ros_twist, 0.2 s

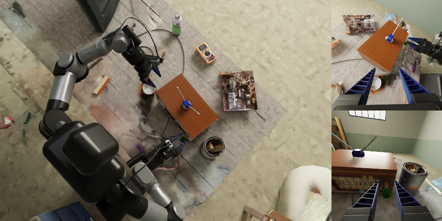R 378 -212 150, 98 -13 -16, -12 -99 9, 42. L 481 80 250, 10 -74 -66, -88 -38 29, 70. Camera 210 -256 1451, 15 16 -97, 70 -71 -1

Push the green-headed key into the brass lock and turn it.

finished: true
